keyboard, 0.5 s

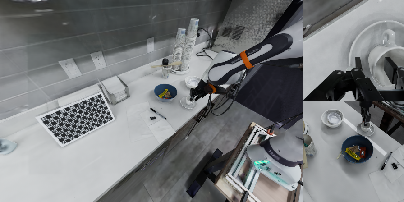R 318 553 521, -22 98 -4, -96 -22 -15, 39. Camera 601, 1 74 67, 100 -1 0

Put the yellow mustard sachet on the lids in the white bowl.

> a12 r29 w8 e4 l1 x1
